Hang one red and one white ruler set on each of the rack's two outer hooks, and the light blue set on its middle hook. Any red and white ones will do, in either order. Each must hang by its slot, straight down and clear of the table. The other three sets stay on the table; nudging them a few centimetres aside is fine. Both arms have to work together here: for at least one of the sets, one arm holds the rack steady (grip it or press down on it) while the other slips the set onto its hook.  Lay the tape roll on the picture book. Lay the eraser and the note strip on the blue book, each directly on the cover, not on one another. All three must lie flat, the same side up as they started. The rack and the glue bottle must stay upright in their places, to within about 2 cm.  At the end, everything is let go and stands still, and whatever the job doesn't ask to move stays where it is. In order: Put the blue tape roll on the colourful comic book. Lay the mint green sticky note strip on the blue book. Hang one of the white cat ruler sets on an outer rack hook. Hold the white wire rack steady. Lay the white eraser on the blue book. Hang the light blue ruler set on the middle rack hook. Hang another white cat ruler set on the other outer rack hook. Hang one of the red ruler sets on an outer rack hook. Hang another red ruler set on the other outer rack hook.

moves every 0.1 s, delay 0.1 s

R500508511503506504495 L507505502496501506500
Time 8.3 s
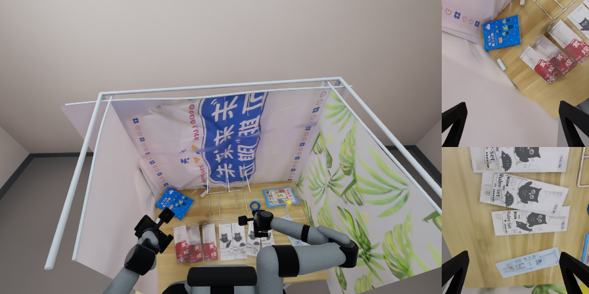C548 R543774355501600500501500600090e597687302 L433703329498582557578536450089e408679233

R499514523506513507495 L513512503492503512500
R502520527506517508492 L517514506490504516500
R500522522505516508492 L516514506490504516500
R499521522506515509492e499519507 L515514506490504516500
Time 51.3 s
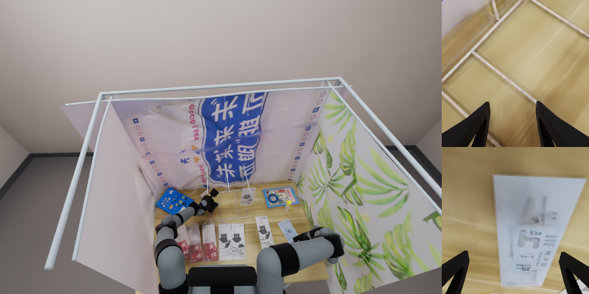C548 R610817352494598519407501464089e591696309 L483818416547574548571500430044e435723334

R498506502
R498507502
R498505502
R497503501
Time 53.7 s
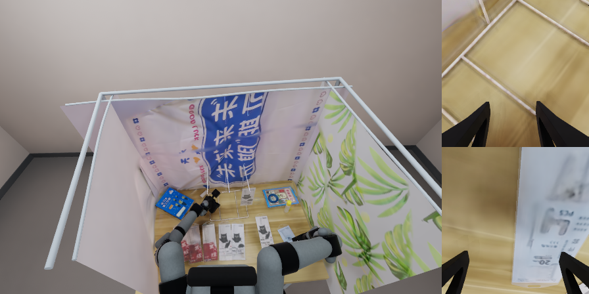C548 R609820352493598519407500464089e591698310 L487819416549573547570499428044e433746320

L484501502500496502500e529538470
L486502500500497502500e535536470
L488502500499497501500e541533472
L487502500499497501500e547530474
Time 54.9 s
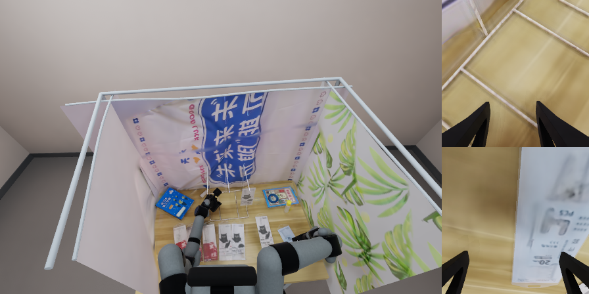C548 R609820352493598519407500464089e591698310 L490817417551572547568501426044e454761308

L471509495497494503500
L469510495497494503500
L469511495496494504500
L475510496497495504500
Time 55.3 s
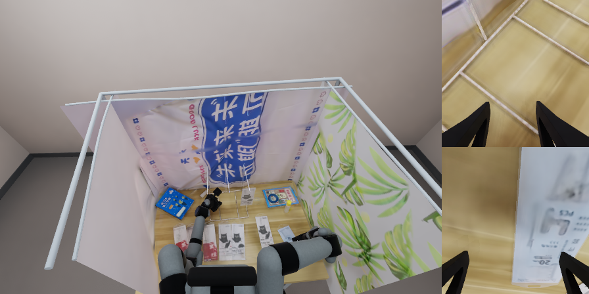C548 R609820352493598519407500464089e591698310 L489817417551571548569499428044e456762307

L485506497498497503500
L490503499
L494501500
L496501500
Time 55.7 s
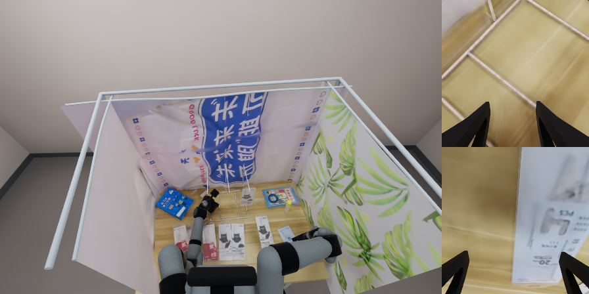C548 R609820352493598519407500464089e591698310 L484819416548574548571500430044e457763306

L498500500
hold
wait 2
R494500505497500500500 L487500509501496500508
R488500510495501499500 L475499518503491499508
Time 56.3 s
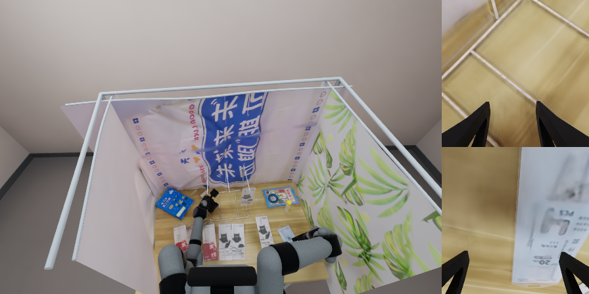C548 R609820352493598518407500464089e590698311 L483819416547574548572500431046e457763306

R483501514494500499500 L470499521503489498505
R481498519496500498500 L474496522504490498500
R484499517495501498500 L476495524504490498500
R485499514495501498500 L476495523504490499500
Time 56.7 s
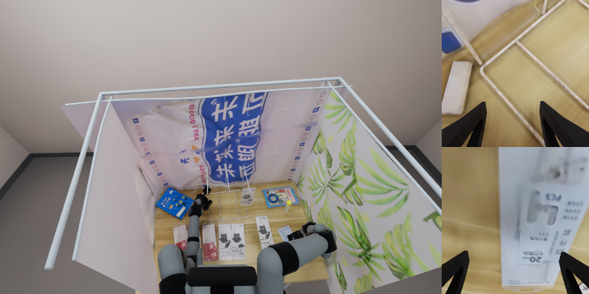C548 R604820356495599510407499464089e588699314 L471819423541572557581500442051e458761310

R489500511 L486495515503494499500
R490499510498500499500 L491495512502496499500
R492499509496501498500 L489497512502495499500
R490499511497501498500 L487497513502495500500
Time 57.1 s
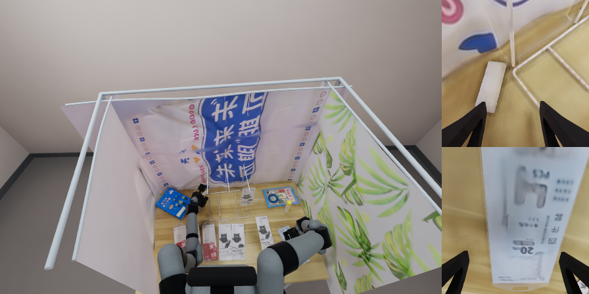C548 R600820359497600504407499464089e585700318 L464819428536570562586500450051e458759314

R489499512498500499500e497504505 L490496511502496500500
R493500508 L494496510502497499500
R496500504498500499500 L494496508502497499500
R496503497497501499500 L495498507
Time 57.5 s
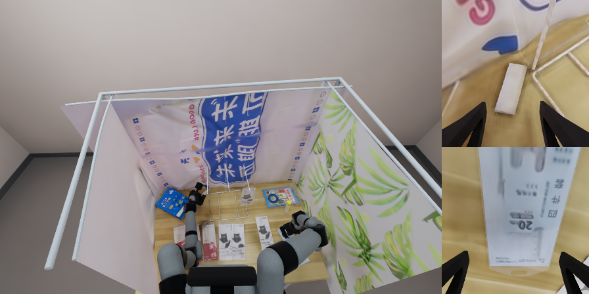C548 R596819365498600503406500465089e583701320 L459818432533569565589500455051e458757317

R495502500498500499500 L496498506502498500500
R496502502498500499500 L496497507
R497501502 L496497506502498500500
R496501502498501500500 L496497506
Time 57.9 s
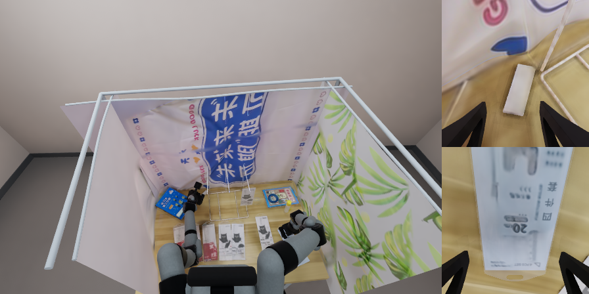C548 R595819364499600500406500465089e582702321 L457818433532568566590500457051e458756318

R497500501 L498497505
R498500501 L499497504
L500498503
L500498502
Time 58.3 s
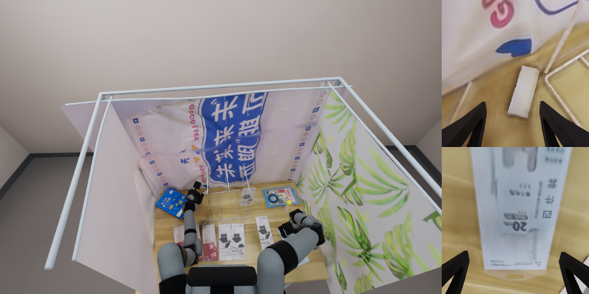C548 R595820365500600500406500465089e582702322 L457818434532568566590500457051e457755319

L500498502
L500499502
L500499502
hold
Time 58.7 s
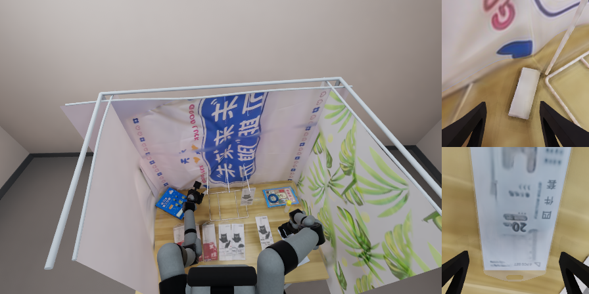C548 R595820365500600499406500465089e582702322 L457818434531567567590500457051e458755319

hold
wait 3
R500503500 L503507499500494500500
R500505500 L506513499500490499500
R499506500 L511514498499491498500
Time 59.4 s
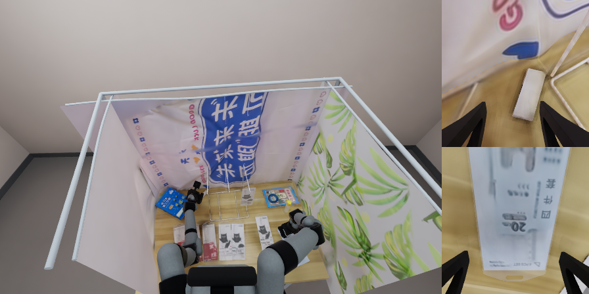C548 R594820365500600499406499465089e581703322 L456818435527567569593502463051e458755319

R499508499 L509513497499496499500
R499509500501499499500 L502509499
R500509500 L500507499
R500508501 L500504501
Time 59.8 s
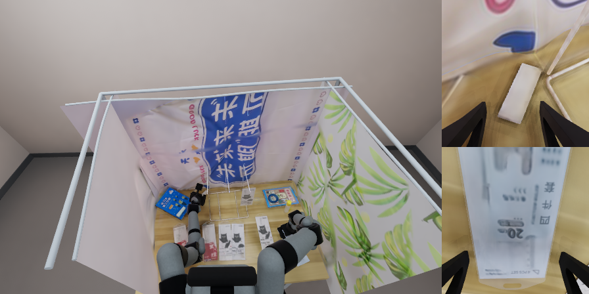C548 R594823364499600498406499466089e581705323 L459824434524567570595500468051e461754320

R502505501
R501505501 L499501501
R501505501 L499502500
R501506501e503507497 L499503500
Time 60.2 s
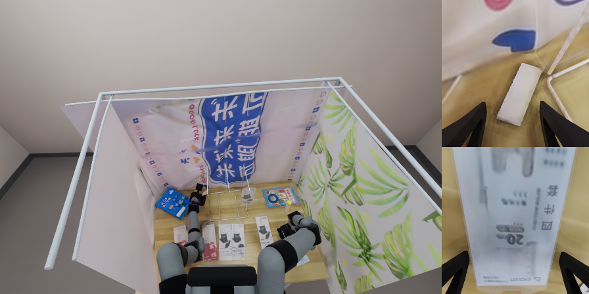C548 R594825364500600499406499466089e580707323 L459824434524567570595500468051e461753321

R501506501e504507497 L500504500
R501504498 L500501500500500500495
R504503494 L500499501500500500495
R504503494 L500500500500500500492
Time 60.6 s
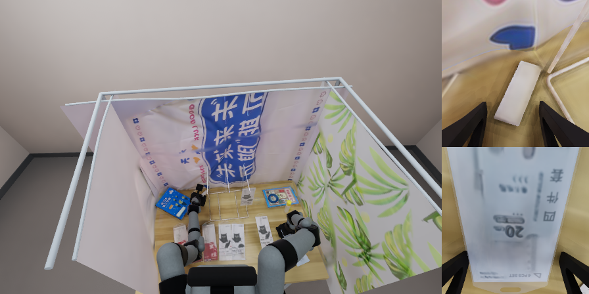C548 R592826367499600500406499465089e580708323 L460826434524567570595500468048e461752322

R503503495 L500500500500500500492
R503503495 L499499500500500500492
R503503495 L500500500500500500492
R503503495 L500501499500500500492
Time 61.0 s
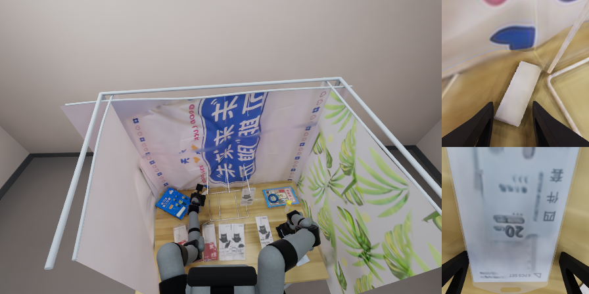C548 R592826367499600500406499465089e580708323 L460825434524567570595500468036e461752322

R503503495 L500500500500500500492
R503503495 L500500500500500500492
R503502495 L500500500500500500495
R503503495 L500501499500500500492
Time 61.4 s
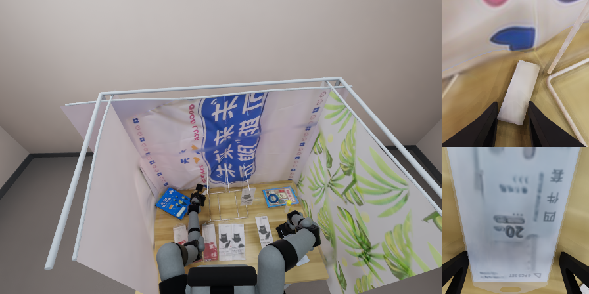C548 R592826367499600501406499465089e580708323 L460825434524567570595500468028e461752322

R503503496 L500500500500500500492
R502503496 L500500500500501500495
R501503496 L500500500500500500495
R501503496499500499495 L500500500500500500506
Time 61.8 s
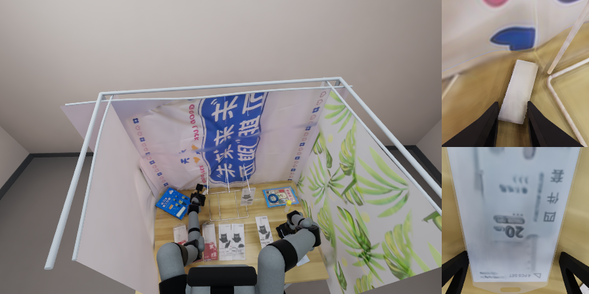C548 R592826366499600501406499465089e580708323 L460825434524567570595500468027e461752322

R501503496499500499495
R501503496499500500492
R500502495499500500492
R500502496499500500492
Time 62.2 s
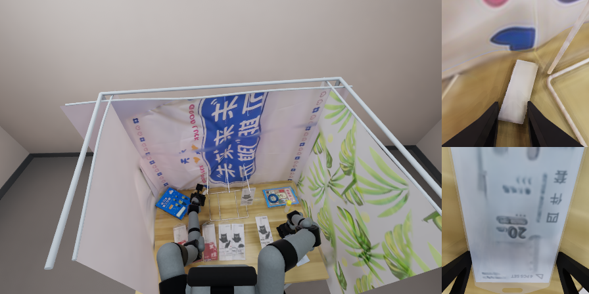C548 R593826367500600501406500465081e580708323 L460825434524567570595500468027e461752322

R500502496499500500492
R499502496499500500492
R499500497499500500492
R499499498499500500495
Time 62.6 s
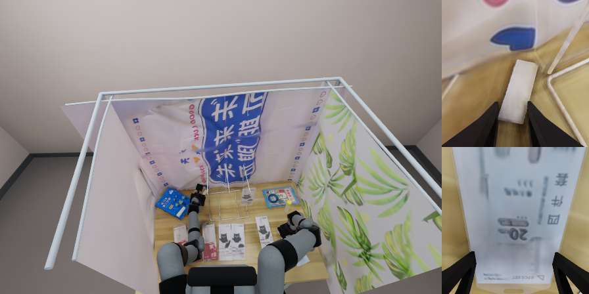C548 R593826366500600501406500465075e581708322 L460825434524567570595500468027e461752322

R499499498499500500495
R499499498499500500506
hold
hold
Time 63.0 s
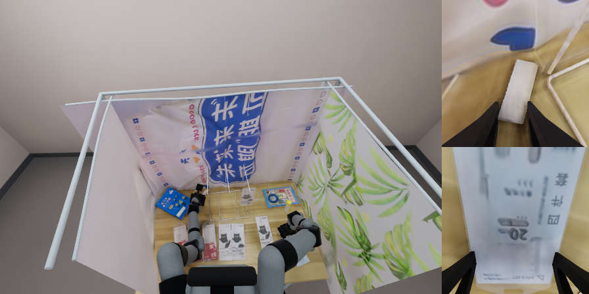C548 R593826366500600500406500465075e581708322 L460825434524567570595500468027e461752322

hold
hold
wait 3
R500491500 L499488500
R500482500 L499475499
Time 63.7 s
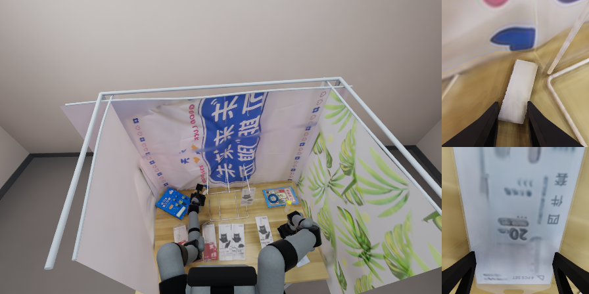C548 R593826364500600499406500465075e581707322 L459825434524567571595500468027e461753321

R499473503502500500500 L489476494
R500466510505501500500 L477487488499502500500
R499471510505501500500 L474498485
R493477509507501500500 L471503484
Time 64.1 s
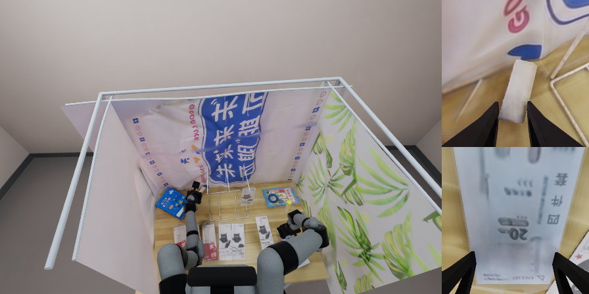C548 R590818363498600500406498465075e585700319 L453816433525566571594500467027e460757316

R485479509510502501500 L470502485500501499500
R480478511511502502500 L467501485
R480476514513502501500 L463503483
R478474516515502502500 L467501485500501500500
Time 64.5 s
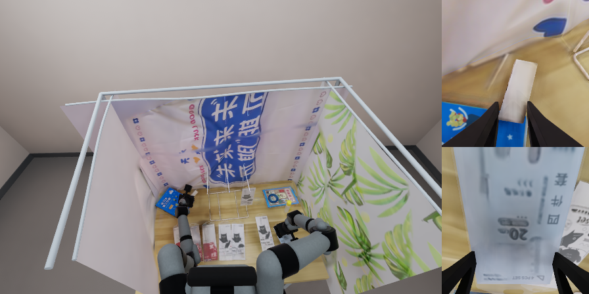C548 R583811364497599510406500467075e588692314 L441816427525567570594500467027e455760311

R473474514515502503500 L468500486
R487482512510502501500 L479499491
R486482512510502501500 L480500491500501500500
R480478514513503502500 L476500489
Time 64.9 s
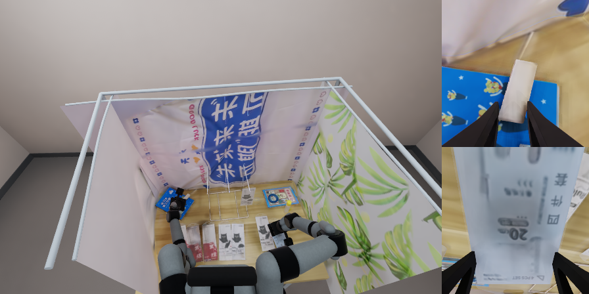C548 R574804366494597524405502469075e591686308 L430817422525567569594500466027e450762307

R470474513515502503500 L467499486500502500500
R472474515516502503500 L472506488
R475474514516503503500 L488511494
R475475514515503502500 L496514497
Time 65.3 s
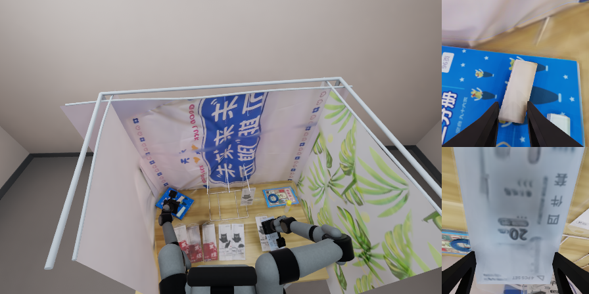C548 R562796369491591541404503472075e593682304 L419818418526567569593501464027e445762306

R474475514515502502500 L498509499
R473474515516502503500 L497501502
R474475513515502503500 L498499503
R474476512515502502500 L498500502
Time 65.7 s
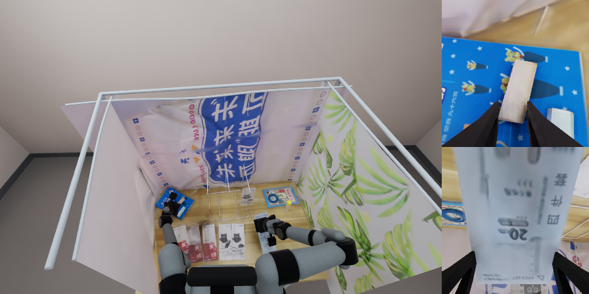C548 R551788372489581558403504476075e593681301 L419821417528567568593499463027e445762306

R472475513516502502500 L498502501
R472475512515502503500 L498502501
R471476512515502503500 L498500502
R469477511515502503500 L498499501
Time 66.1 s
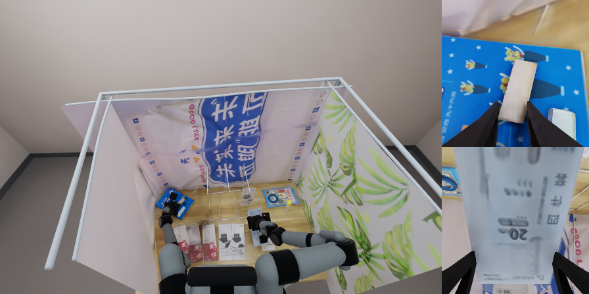C548 R541779376490567573402506481075e593681301 L420822417528567568593499463027e444762306

R465477510514501504500 L498498501
R466476510514501504500 L498499501
R467475510514501504500 L498500501
R466475509514501504500 L499499501
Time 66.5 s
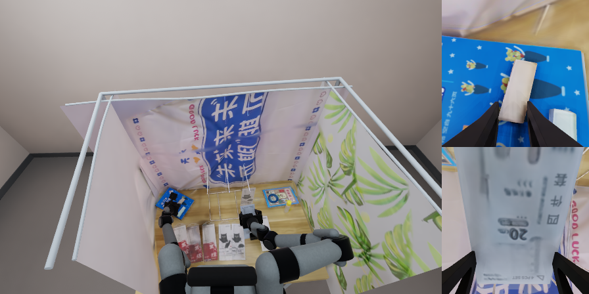C548 R530771379490552585401505485075e592685305 L419822417528567569593499463027e444761307

R465475509515501504500
R464476509515501504500
R465477509514501504500
R469481513512501504500e480509527
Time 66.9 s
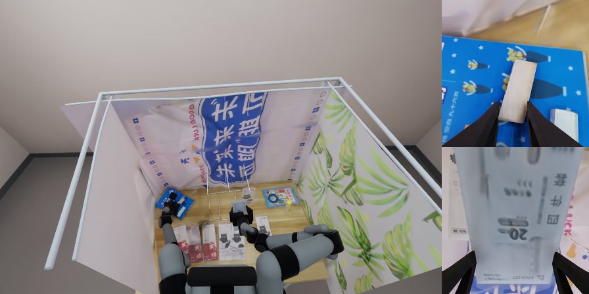C548 R517762381490535593401503488075e589691312 L419822417528567569593499463027e444761307

R475485517510501503500e477505527
R480487516508500502500
R487492516506500502500
R495499517504500501500
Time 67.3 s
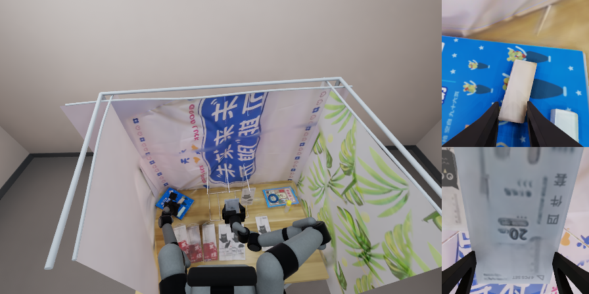C548 R508760385491526596401501490075e582694320 L419822417528567569593499463027e444761307

R498501517e486496513
R496501513e485493513
R493496512503499501500
R493493511503499501500
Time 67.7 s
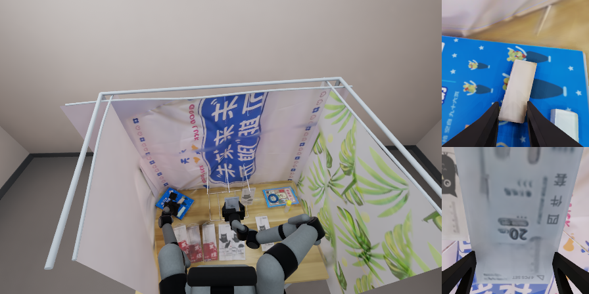C548 R508763389492526596400502491075e579695324 L419822417527567569593499463027e444761307

R496495510
R497497509e491495507
R497497510e490494507
R496495510503499501500
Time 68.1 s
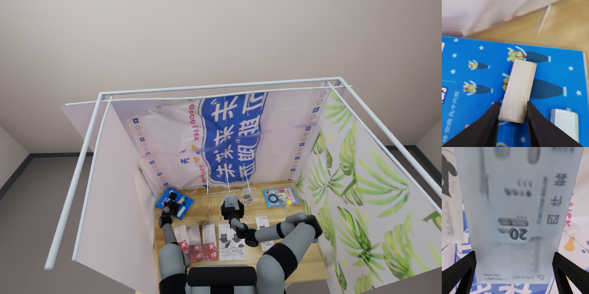C548 R508763391492525596400502491075e577695325 L419822417527567569593499463027e444761307

R496494509502499502500
R497495507
R497494505
R498493505
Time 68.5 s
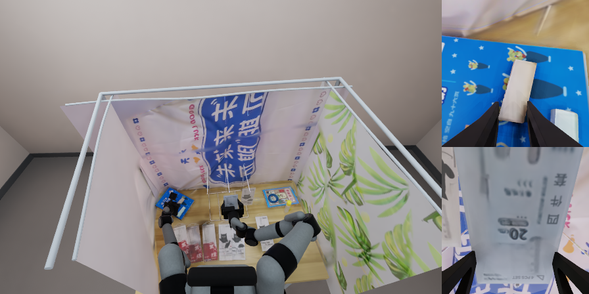C548 R507764392491525596400502491075e575694326 L419822417527567569593499463027e444761307

R498493505
R498493505
R498495504
R498497503
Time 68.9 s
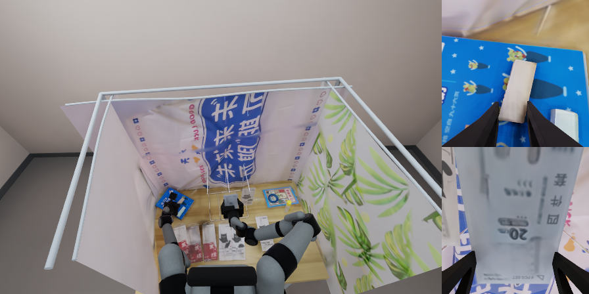C548 R507763393491525597400501491075e575694326 L419822417527567569593499463026e444761307

R499498502
hold
hold
hold
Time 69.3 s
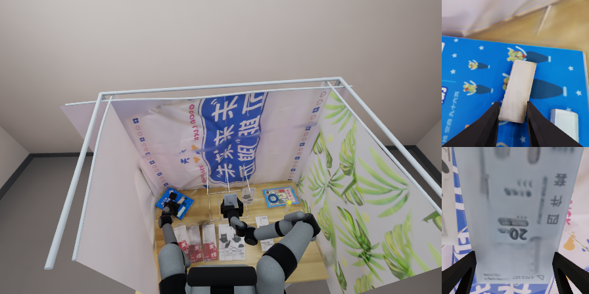C548 R507762393491524597400500491075e575694326 L419822417527567569593499463026e444761307

R499503502 L500500500500500500514
R497507504 L500500500500500500513
R497508506 L500500500500500500509
R497508505
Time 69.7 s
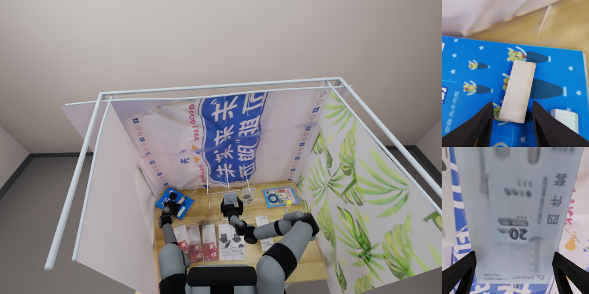C548 R507763395491523597400501491075e574695327 L419822417528567569593499463038e444761306

R499508505e493501505 L499485501
R499507506e492500505 L497470501500499500500
R498505502 L500474501
L496483503500496500500
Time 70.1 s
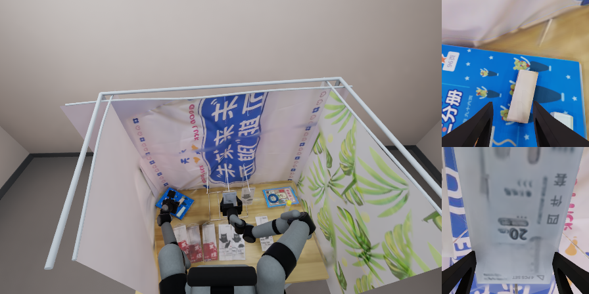C548 R506765397491523597400500491075e572696329 L417814419526566571594501465038e445762306

L491491503499493499500
L490486506500492499500
R501502499 L492488506501495500500
L494489506501496500500
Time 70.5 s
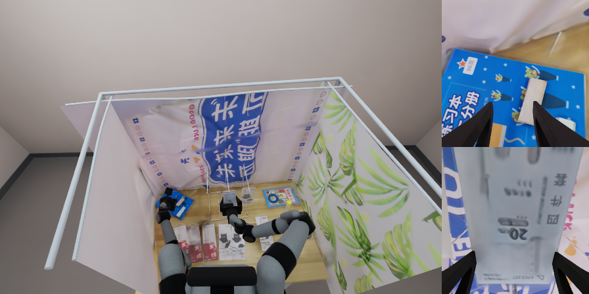C548 R506765397491523597400500491075e572696329 L414809420521566572596500472038e446762307

L493492504500495500500
L492493503500495500500
L494491505501496500500
L495494504500497499500
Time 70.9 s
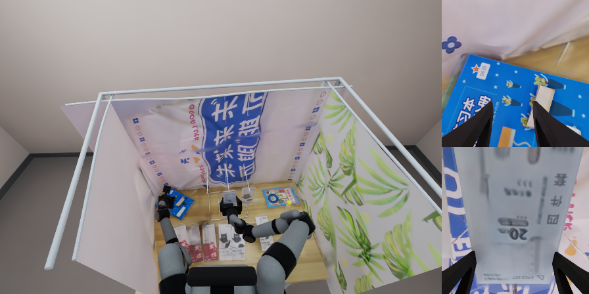C548 R506765397491523597400500491075e572696329 L411806422517565574598500478038e446761309

L497496502500497499500
L497496502
L498498501499498500500
L496497501500497500500
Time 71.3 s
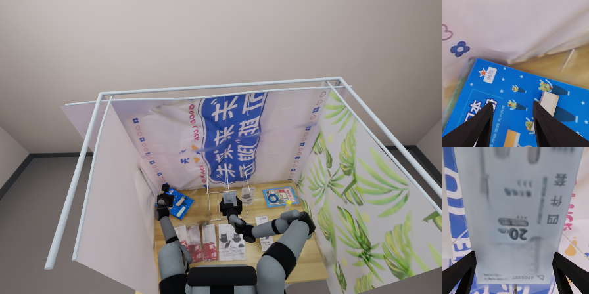C548 R506765397491523597400500491075e572696329 L410804423515564575598500481038e447760310

L497498501
hold
hold
hold
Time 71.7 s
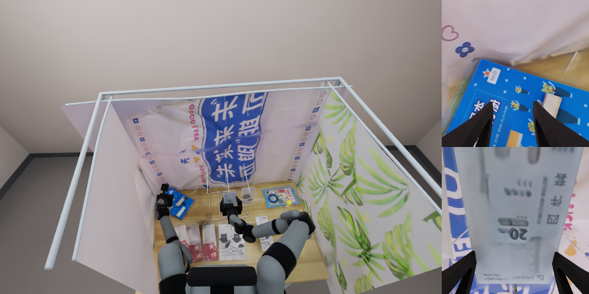C548 R506765397491523597400500491075e572696329 L409803423513564576599500483038e447760310

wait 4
R499503503
R498505507
R496506509
R494506509
R495504509
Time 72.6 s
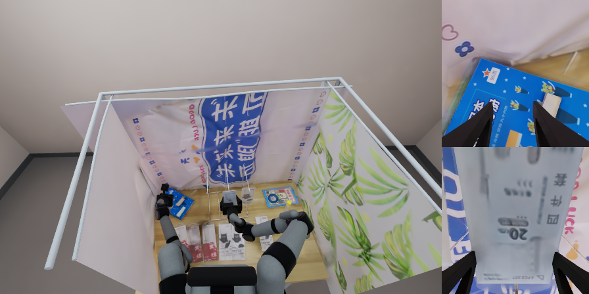C548 R506767400491523597400501491075e571698330 L409803423513564576599500483038e447760310

R498502508
R499502504
R499502501
R498501500500500499516
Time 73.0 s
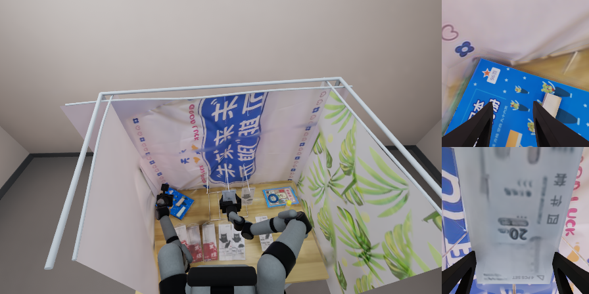C548 R505768402491523597400500490075e570699330 L409803423513564576599500483038e447760310

R499501500500500499516
R499501500499500500511
hold
hold
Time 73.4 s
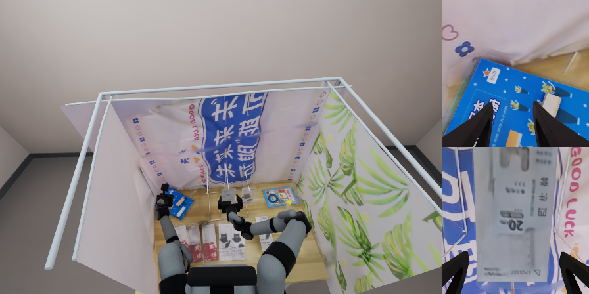C548 R505768402491523597400501490089e570699330 L409803423513564576599500483038e447760310

hold
hold
hold
hold
